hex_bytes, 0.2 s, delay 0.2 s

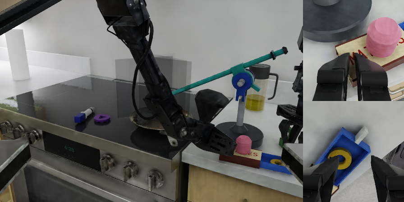R 358 345 593, -1 100 -1, 23 -1 -97, 40. L 204 361 663, 71 46 54, 61 0 -79, 5. Camera 397, 0 33 94, 100 0 0

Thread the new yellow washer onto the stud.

7C977781780780646167E807801802800800800F0D
